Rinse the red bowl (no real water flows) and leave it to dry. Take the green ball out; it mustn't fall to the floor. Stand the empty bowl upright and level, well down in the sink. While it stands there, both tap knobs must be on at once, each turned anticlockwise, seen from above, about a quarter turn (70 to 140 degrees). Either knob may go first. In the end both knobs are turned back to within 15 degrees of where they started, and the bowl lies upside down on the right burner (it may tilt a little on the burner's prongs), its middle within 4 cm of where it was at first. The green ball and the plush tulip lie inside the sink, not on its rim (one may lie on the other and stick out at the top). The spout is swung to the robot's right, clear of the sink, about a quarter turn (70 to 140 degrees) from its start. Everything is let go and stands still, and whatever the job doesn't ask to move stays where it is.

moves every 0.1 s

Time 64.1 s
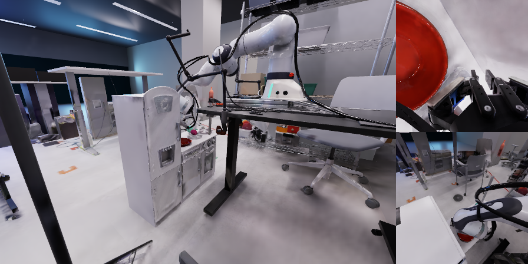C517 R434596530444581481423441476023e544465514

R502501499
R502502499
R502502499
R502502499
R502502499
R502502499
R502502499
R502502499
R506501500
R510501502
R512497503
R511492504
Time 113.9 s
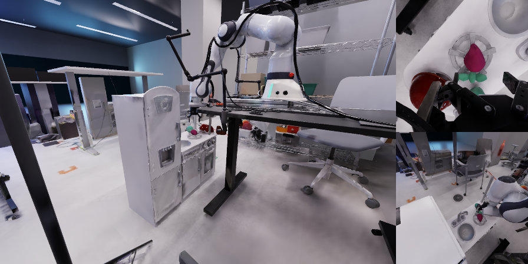C517 R491578571497600503402497482082e555424535

R499497501
hold
hold
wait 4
R500515500500501500500
R500529499500502500500
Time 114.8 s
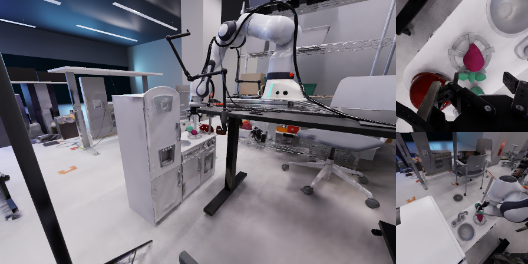C517 R492578571496600503402496483082e555425536

R499543498500503500500
R497554500500503500500
R495559503501503500500
R492561505502503500500
R491554507503503501500
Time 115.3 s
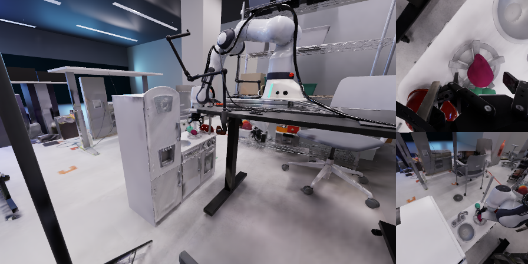C517 R493593568496600500401496487082e555436536

R490547509504502501500
R491534510504501500460
R492522511504500500460
R493514511504500500460
R495510510503499499460
